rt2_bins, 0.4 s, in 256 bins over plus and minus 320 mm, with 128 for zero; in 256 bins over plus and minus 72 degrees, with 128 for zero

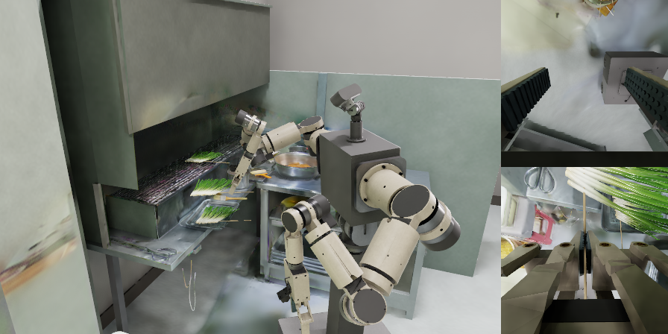R 469 -266 252, 38 -16 -91, -38 -93 1, 2. L 396 449 167, -11 0 -99, 0 -100 0, 76. Base. Head -50 45. Camera 687 1215 906, -19 -92 -34, -98 20 0

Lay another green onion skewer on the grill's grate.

0 160 117 127 128 124 128 255 128 128 128 128 128 128 0 128 128 128 128 128
